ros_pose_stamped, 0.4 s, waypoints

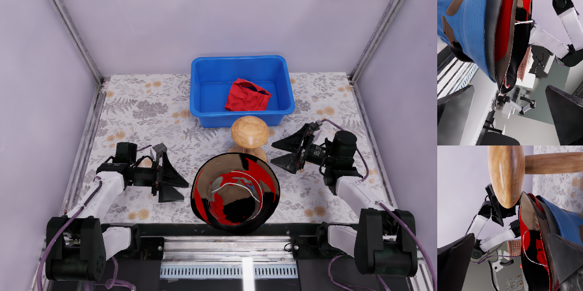R 245 -149 213, 43 90 -11, -3 -10 -99, 92. L 141 137 176, 5 -97 -25, 6 -25 97, 91. Camera -186 16 976, 51 1 -86, 0 -100 -2
right_pose: {position: {x: 0.2448, y: -0.1486, z: 0.2134}, orientation: {x: -0.727, y: 0.160, z: -0.155, w: 0.650}}
right_gripper: {position: 0.0922}
left_pose: {position: {x: 0.1406, y: 0.1374, z: 0.1756}, orientation: {x: 0.789, y: 0.039, z: -0.001, w: 0.613}}
left_gripper: {position: 0.0913}

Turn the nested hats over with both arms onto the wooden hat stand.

right_pose: {position: {x: 0.1901, y: -0.1598, z: 0.1829}, orientation: {x: -0.768, y: 0.097, z: -0.075, w: 0.629}}
right_gripper: {position: 0.0921}
left_pose: {position: {x: 0.1407, y: 0.1305, z: 0.1652}, orientation: {x: 0.795, y: 0.031, z: 0.008, w: 0.606}}
left_gripper: {position: 0.0923}
